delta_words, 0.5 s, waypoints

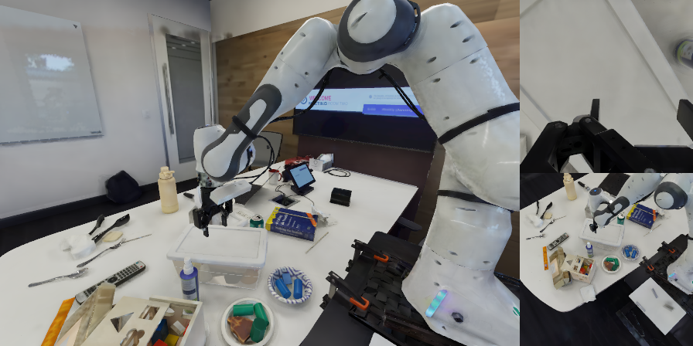R -137 414 607, 4 100 -1, -64 2 -77, 74. Camera 621, 1 32 95, 100 -3 0

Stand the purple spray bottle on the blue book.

R left 36 up 16 near 77 tipaway 1 cw 4 tipleft 2 close 1
